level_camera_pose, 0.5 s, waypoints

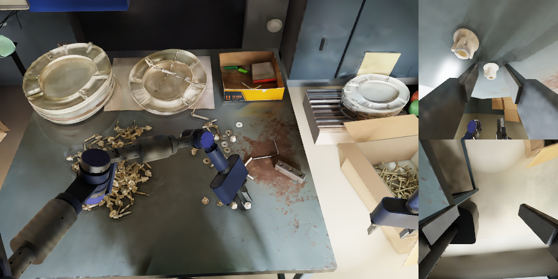R 549 968 420, -1 100 1, 99 1 -13, 90. L 132 1068 577, 46 84 -27, 51 0 86, 36. Camera 1086, 0 77 63, 100 0 0
R637742355499600501599501487090 L533767394546584473551500586036

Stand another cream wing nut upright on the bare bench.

L530758399548585480555489583036
